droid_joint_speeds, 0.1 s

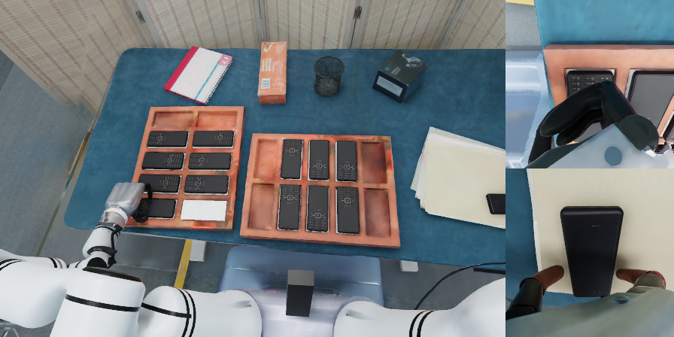R joints 30 -80 -22 -66 -47 63 -29, 340 -557 27, 0 -26 -97, 100 2 -1, 65, tips -6 81 134, -13 139 147, -18 83 83, -33 84 73, -48 86 62. L joints -8 -73 -7 -91 64 54 23, 280 435 37, 1 -23 -97, 100 2 0, 54, tips 11 86 128, 27 131 147, 33 80 94, 46 78 77, 62 74 66. Camera 3 2 889, 43 15 -89, 9 -99 -12

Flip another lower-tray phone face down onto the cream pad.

[0.14, 0.43, -0.02, -0.62, -0.15, 0.06, 0.13, 0.28, 0.000, 0.000, 0.000, 0.000, 0.000, 0.000, 0.000, 0.000, 0.000, 0.000, 0.000, 0.000, 0.000, 0.000, 0.000, 0.00, 0.00, -0.01, -0.03, -0.02, 0.01, 0.02, 0.67, 0.000, 0.000, 0.000, 0.000, 0.000, 0.000, 0.000, 0.000, 0.000, 0.000, 0.000, 0.000, 0.000, 0.000, 0.000]
